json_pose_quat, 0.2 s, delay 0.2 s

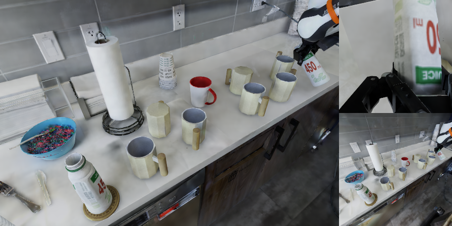R 566 -406 124, 8 -38 -92, 17 92 -36, 55. Camera 187 505 521, 67 -36 -65, -51 -86 -5
{"arm": {"position": [0.566, -0.406, 0.124], "rotation": [0.054, 0.075, 0.977, -0.190], "gripper": 0.055}}

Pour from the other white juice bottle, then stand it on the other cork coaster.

{"arm": {"position": [0.566, -0.411, 0.128], "rotation": [-0.116, 0.042, 0.963, -0.238], "gripper": 0.015}}
